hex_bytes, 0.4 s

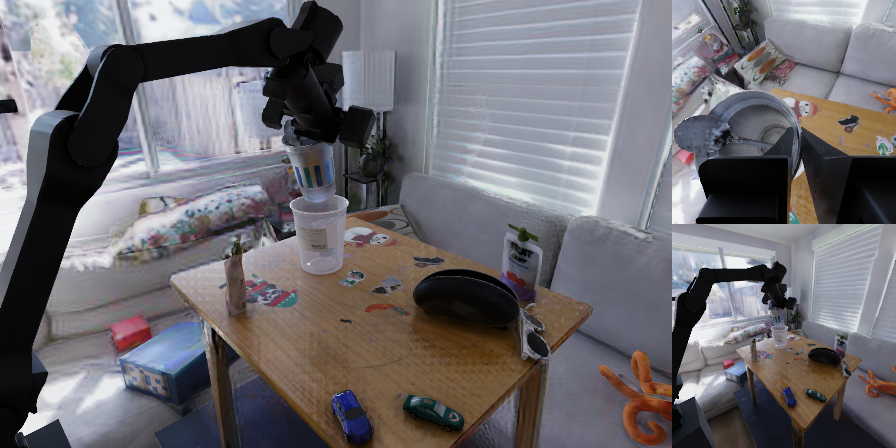R -16 135 737, 25 63 74, 89 15 -44, 4. Camera 404, -1 37 93, 100 3 0

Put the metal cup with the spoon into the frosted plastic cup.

66686BA4B7E969A855F35
